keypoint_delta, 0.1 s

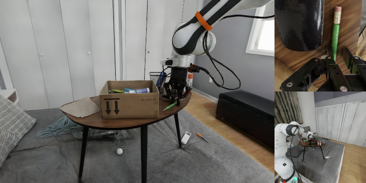R 177 287 691, -7 99 -9, 76 -1 -65, 26. Camera 300, 0 32 95, 100 1 0

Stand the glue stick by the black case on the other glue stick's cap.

R502479506497501504505501498
